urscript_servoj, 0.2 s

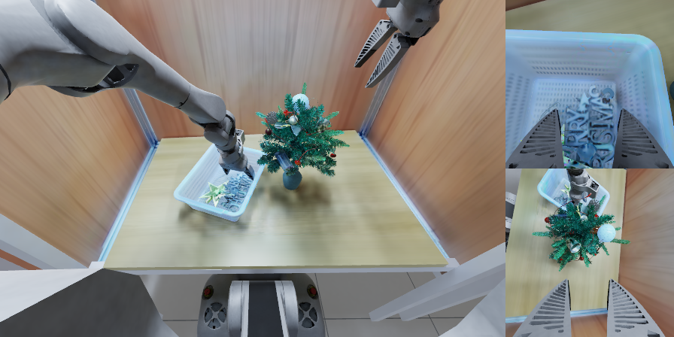R joints 88 -43 -155 -96 49 -11 62, 434 -266 480, 30 14 -94, 94 14 32, 67. L joints -30 12 147 -74 -149 19 18, 479 84 47, 33 -10 -94, -29 -96 0, 106. Base. Head 0 45. Camera -114 27 679, 71 0 -71, 0 -100 -1
servoj([1.5342, -0.7585, -2.7067, -1.6689, 0.8519, -0.1873, 1.0799]) # right
rq_move(112) # right
servoj([-0.5169, 0.2041, 2.5660, -1.2927, -2.5984, 0.3316, 0.3074]) # left
rq_move(30) # left
set_base([0.000, 0.000, 0.0000])
set_head([-0.0009, 0.7820])

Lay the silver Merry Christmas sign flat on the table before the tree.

rq_move(109) # right
servoj([-0.5005, 0.1973, 2.5671, -1.2746, -2.5952, 0.3300, 0.3021]) # left
rq_move(25) # left
set_head([-0.0007, 0.7798])
